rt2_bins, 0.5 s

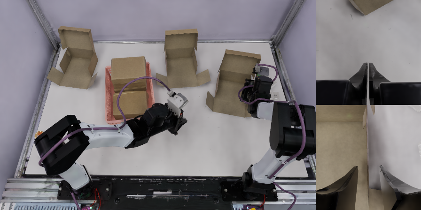R 411 -369 40, 80 -17 -58, -21 -98 0, 32. L 246 -70 115, 54 -75 -39, -75 -63 19, 2. Camera -175 11 956, 50 2 -87, 1 -100 -2

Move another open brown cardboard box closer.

0 127 128 130 129 128 129 252 128 128 128 128 128 128 246
